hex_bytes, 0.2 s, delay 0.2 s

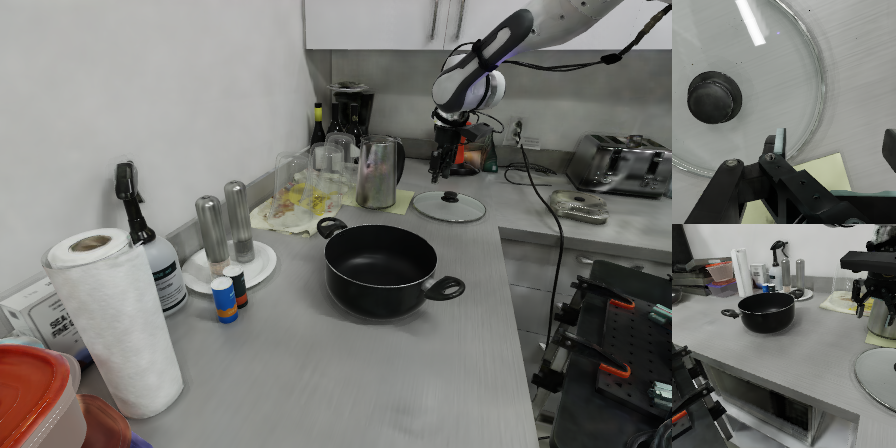R 323 356 950, -2 100 -1, -65 -2 -76, 70. Camera 492, 0 48 88, 100 -1 0

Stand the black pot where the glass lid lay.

7DE9177E180280177D343
